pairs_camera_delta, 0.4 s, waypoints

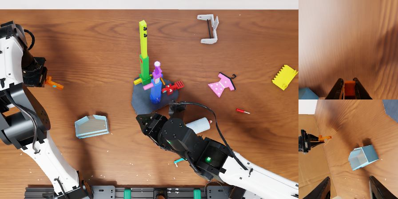R -17 66 744, -67 -31 67, 45 55 70, 39. L -376 -57 876, -1 42 91, 8 -90 42, 10. Camera 909, 0 -33 -94

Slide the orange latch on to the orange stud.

R: position x=-8 y=-11 z=-15 rotation rx=+1.3 ry=-2.3 rz=+1.5 grip=+1 | L: position x=+61 y=+12 z=-23 rotation rx=+0.2 ry=+11.2 rz=-8.9 grip=-10
